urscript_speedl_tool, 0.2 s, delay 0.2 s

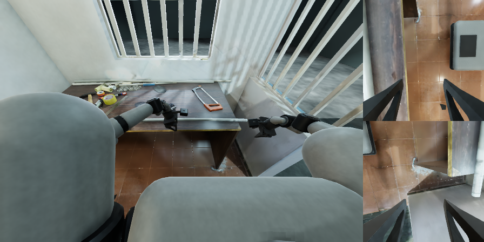R 440 533 427, -19 95 26, 7 -26 96, 56. L -37 529 471, 35 94 0, -2 0 -100, 60. Base. Camera 622, 0 72 70, 100 0 0

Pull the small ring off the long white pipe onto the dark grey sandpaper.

speedl(in_tool([0.000, 0.000, 0.000, 0.00, 0.00, 0.00]), a=5) # right
rq_move(98) # right
speedl(in_tool([0.000, 0.000, 0.000, 0.00, 0.00, 0.00]), a=5) # left
rq_move(85) # left
set_base([0.042, -0.023, 0.01])
